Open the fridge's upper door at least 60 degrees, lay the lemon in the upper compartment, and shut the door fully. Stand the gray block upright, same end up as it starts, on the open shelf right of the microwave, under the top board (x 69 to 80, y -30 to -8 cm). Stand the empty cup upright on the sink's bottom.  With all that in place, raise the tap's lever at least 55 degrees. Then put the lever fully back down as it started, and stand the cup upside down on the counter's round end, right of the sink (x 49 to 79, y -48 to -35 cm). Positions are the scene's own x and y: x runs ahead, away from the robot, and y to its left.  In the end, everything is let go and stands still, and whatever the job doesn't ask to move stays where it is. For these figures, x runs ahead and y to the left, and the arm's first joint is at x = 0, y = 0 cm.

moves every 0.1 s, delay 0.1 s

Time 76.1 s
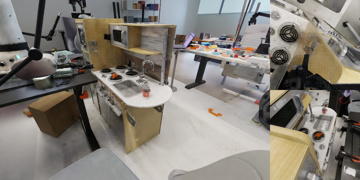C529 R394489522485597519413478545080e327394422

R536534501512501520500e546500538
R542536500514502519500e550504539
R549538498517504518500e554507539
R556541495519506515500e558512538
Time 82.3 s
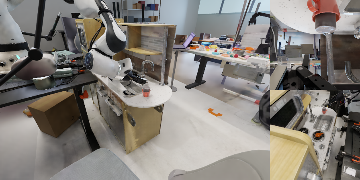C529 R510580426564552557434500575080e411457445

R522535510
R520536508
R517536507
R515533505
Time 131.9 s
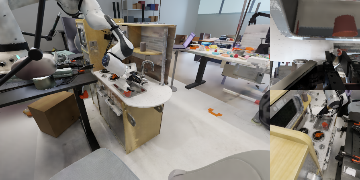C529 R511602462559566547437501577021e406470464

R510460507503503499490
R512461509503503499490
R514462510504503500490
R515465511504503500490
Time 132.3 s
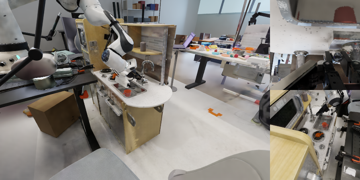C529 R511596463559566546436503577021e405466465

R516468511504503500490
R516472511504503500490
R515475511504503501490
R514478510504503501490
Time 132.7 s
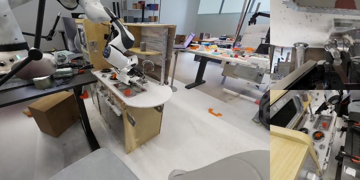C529 R513592464559566547436503577021e404463466

R514480509504503500490
R512484508504503500490
R511487508504503500490
R510489507504503500490
R509491507504503500490
R508494506504503500490
R506497506504503500490
R506497506504503500490
R507497506504503500490
R507497506504503500490
R507497506504503500490
R507497506504503500490
R507497506504503500490
R507497506504503500490
R506497506504503500490
R506497506504503500490
R501501502504503500490
R495505499504503500490
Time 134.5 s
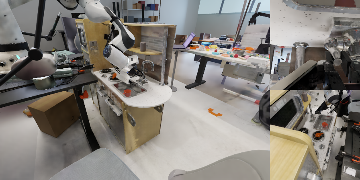C529 R514592464559566547436502577021e404463466

R490511496503502500490
R485518493503502500490
R482524491
R479530489
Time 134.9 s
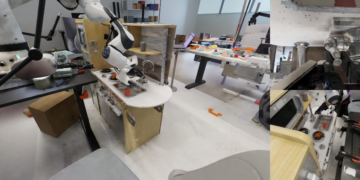C529 R513592464561564547438501579021e404463466

R478535488
R478540488
R479541489498499502490
R482541491498499502490
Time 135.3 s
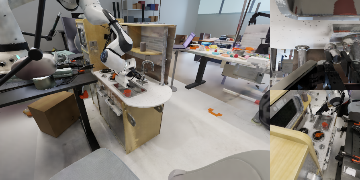C529 R512595463562562548439499580021e405465465

R485539493497498502490
R487539495497498503490
R490537496497498503490
R492536498497498503490
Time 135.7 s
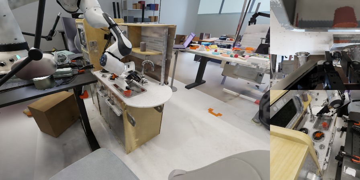C529 R511599462562562548439499579020e406468464

R493534499498499502490
R495532500498499502490
R496530501498499502490
R497528501498499502490
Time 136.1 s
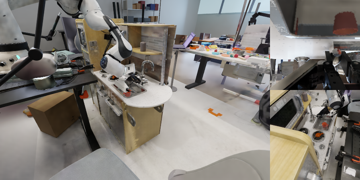C529 R511603462562562548439499579020e406471464

R498526502498499502490
R498524502498499502490
R498523502498500502490
R498522502498500502490
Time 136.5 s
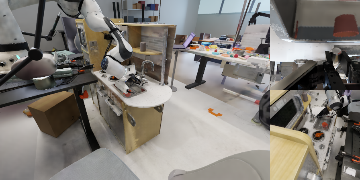C529 R511604462562562548438500579020e406473464

R498522502498500502490
R498522502498500502490
R498522502498500502490
R498522502498500502490
R498522502498500502490
R498522502498500502490
R498522502498500502490
R498522502498500502490
R499517502498500502515
R499512501498500502516
R499507501498500502520
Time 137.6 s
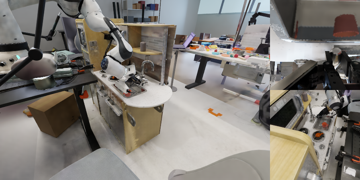C529 R511604463562562549438499579024e406473464

R499501498497500502512
R500500494497500502500
R499501493497500502500
R499501493497501502500
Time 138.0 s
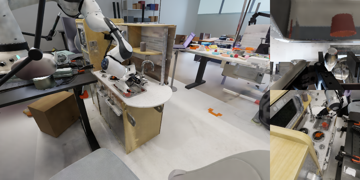C529 R511604464561562549438499578041e406473464

R499502492497501502500
R499502492497501502500
R499501493497501502500
R499501494
R500500496
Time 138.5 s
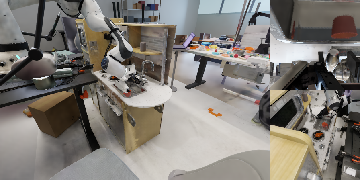C529 R511605463561563548438500579041e406473464

hold
hold
hold
hold
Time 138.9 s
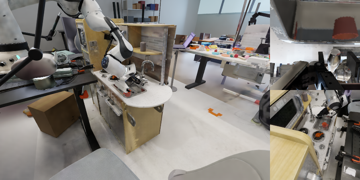C529 R511605463561564547438501579041e406472464

R491491495
R482482489
R473478486498499503500
R466475487497498505500
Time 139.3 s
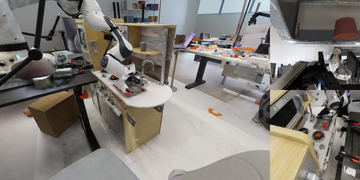C529 R509604460560565546439500579041e406470464

R460480492493497510512
R457487496489497514512
R455494497486496518518
R455498499484496520510
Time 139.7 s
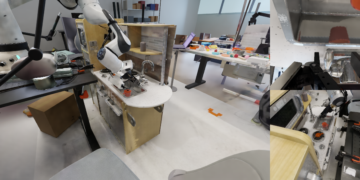C529 R500600456552575542437501577052e404462466

R458500498484497519518
R464501497486498517509
R469502496488498514508
R478501496492499509500
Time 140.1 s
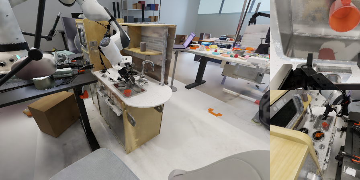C529 R490600456534589529433501575070e400458472

R481501496494499508509
R483500496495500507509
R483500496495500507507
R484500498495500507500
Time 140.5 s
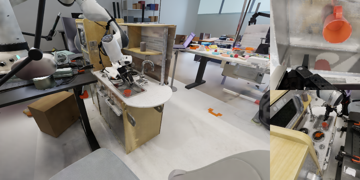C529 R485601455526594523432501574080e398457474

R483500499495499507500
R484500499495499506500
R485500499496500505500
R488500499497500504500
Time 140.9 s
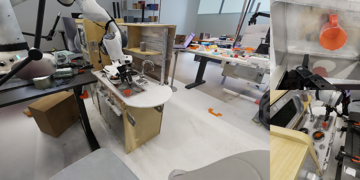C529 R482601454520596518431501573080e396457476

R491500499
R493499498
R494500498
R494500499
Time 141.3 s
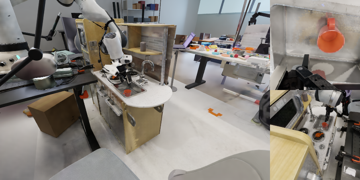C529 R481601454518597516431501573080e396457477

R494500500
R495500501
R496499501
R498499501
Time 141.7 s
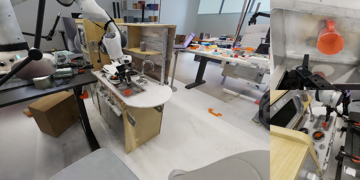C529 R480601453518597516431501573080e395457477

hold
hold
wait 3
R502510504
R504521505
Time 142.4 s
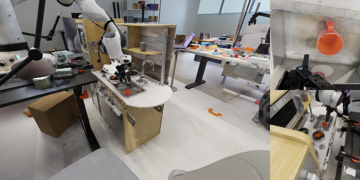C529 R480601453518597516431501573080e395457478

R507531507
R510540507
R514547507
R515548505
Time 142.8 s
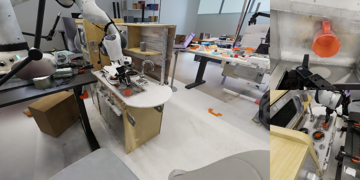C529 R479605456516597517431499572080e396460478

R515541503
R515537502
R515532502500502497500
R514529502500502497500
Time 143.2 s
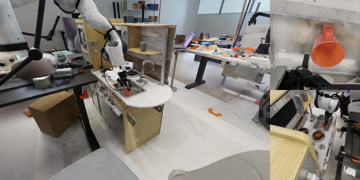C529 R481614457515597517431498572080e397468477

R512526501500502497500
R511524500500501497500
R510523500500501497500
R510523500499501497500
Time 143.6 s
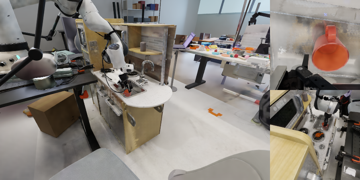C529 R482617458515597517431498572080e398472477

R510523500499502497500
R509524500499502497500
R508521500499502497500
R508519499499502497500
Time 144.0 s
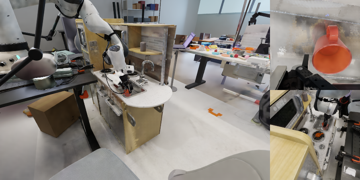C529 R483620458515597517431498572080e399474476

R507516498499502498460
R507514498499502498460
R507514497499502498460
R506514497499501498460
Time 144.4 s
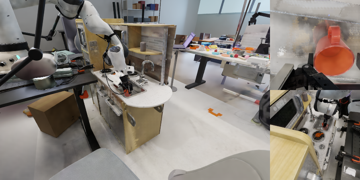C529 R483621459516597517431498572063e399475476

R505513497499501498460
R502513498499501498460
R501513498499501499460
R500513498
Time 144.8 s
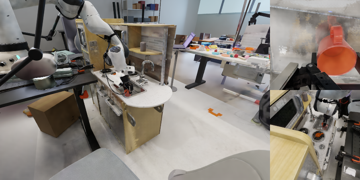C529 R485621458517597517432499573059e399476476

R500513498
R499513498
R499513498
R499513498
R499513498
R499513498
R499513498
R499513498
R499513498
R499513498
R499513498
R499507498
R499501498
R498482497
R498462497
R496443497
R492429498
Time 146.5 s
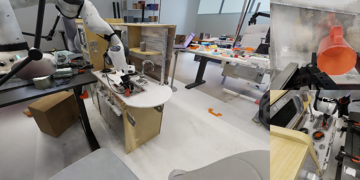C529 R486618458518597516432500573059e399473476

R488427495
R484432491
R484450478502499503490
R486466467502499504490
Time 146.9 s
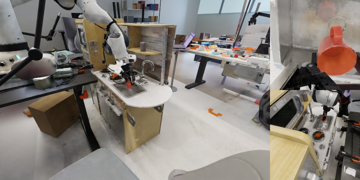C529 R489599455521597514432504574059e397461477

R488479465502499504490
R492488461502498503490
R495492460503497502490
R498493459503496502490
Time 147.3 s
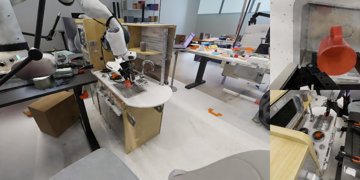C529 R489594444520597514434503575059e398456473

R500493457503496502490
R503493456502496502490
R506493458502496501490
R508497459502496501490
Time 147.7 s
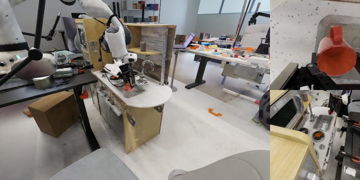C529 R489593429519597514434502576059e402455467

R509502459502495501490
R508505467501495501490
R507517474501495501490
R506528481500495501490
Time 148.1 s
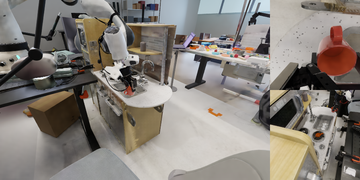C529 R492592417519597516435501576059e406457460

R504531490500495501490
R503531497500496501490
R503525502501496500490
R504518504501497499490
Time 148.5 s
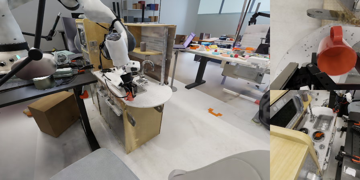C529 R492600412517597515434500575059e408463457

R505512504501497499490
R505509503501497499490
R505506502502498498490
R504505502
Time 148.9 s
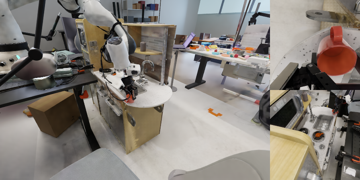C529 R492603413517597515433500574059e409466457

R503503502502498499521
R502503502501498499521
R502503502501497499521
R501503502501498499513
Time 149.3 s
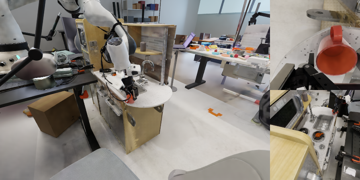C529 R493604413517597515433500574070e409467456

R501502502501498499505
hold
hold
hold
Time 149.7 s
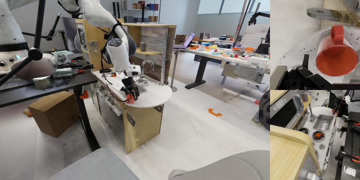C529 R493604413518597516432500573079e409467456

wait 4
R497487498
R495476495
R492467492502499498500
R487460491504497497500
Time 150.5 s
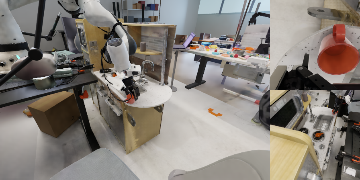C529 R494603412518597516431501573079e409466455

R481461490509494494500
R478463489512491491500
R476466487514490489505
R475467486515489488505
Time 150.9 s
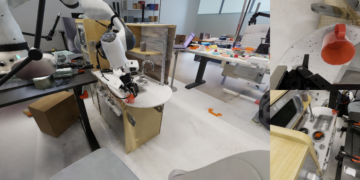C529 R492595408523594524426501568080e409459452

R480474493512492491500
R486481501508496494500
R491487508504498497500
R493491513
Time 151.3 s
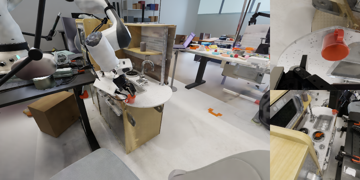C529 R488590402529589536421500562084e410453444

R493494513
R492494509
R492494505
R494495501
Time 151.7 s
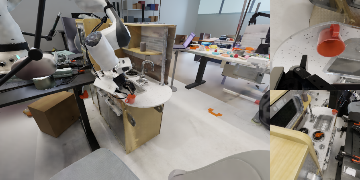C529 R487589405529588538420500561084e409451444

R497496498
R499499497
R501501497
R501502497
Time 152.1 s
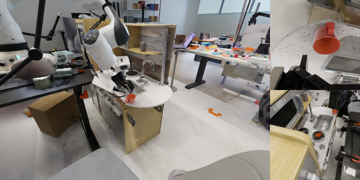C529 R486587406529588538421500561084e408449444

R501503498
R501502499
R501502499
R501502499
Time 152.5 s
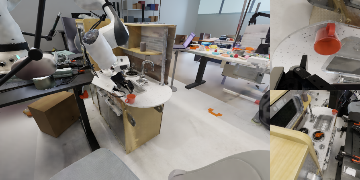C529 R486587405529588537421500561084e408449444

R501502499
R501502499
R501502499
R501502499
R501502499
R501502499
R501502499
R501502499
R501502499
R500504500501500500500e502504499
R498509502505500500500e504509495
R496516505510501499500e507516490
R495523509517502496500e510525483
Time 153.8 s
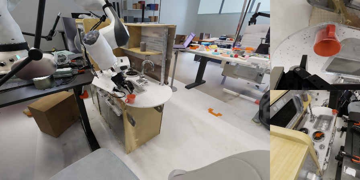C529 R486589406529588538421499561084e409451444

R495528511523502493500e513534475
R496529511528503489500e514543469
R499526508530504485500e513549463
R502520504531505480500e511554460
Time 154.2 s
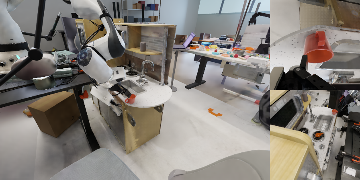C529 R483596410534577555422490562084e412459438

R505513500530506476500e507556458
R506505494529507473500e503557457
R505497488526508471500e499556458
R503491482523509470500e496553461
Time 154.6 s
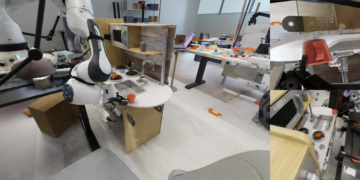C529 R482601410552548571424488564084e414473427

R500487478519509470500e493548465
R498485478515508473500e492542470
R497484480511507477500e492534477
R498486486508505483500e494524485
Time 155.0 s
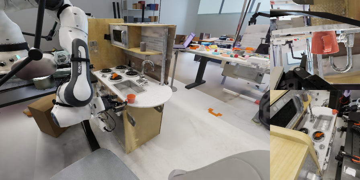C529 R481599403568519571429495570084e413486417

R500488493505502488500e496515492
R502490498503501492500
R503490500502500495500
R503490500501500496500
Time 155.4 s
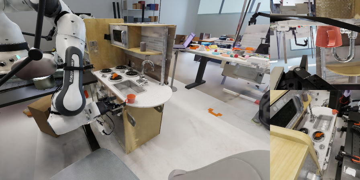C529 R480598401571510569430498572084e412491413

R501491500501500496500
R500492500501500496500
R499493499501500497500
R498496499
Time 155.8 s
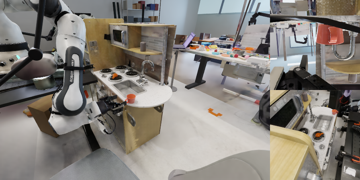C529 R481597401572508569430499572084e411491413

R498498499
R498500499
R498500499
hold
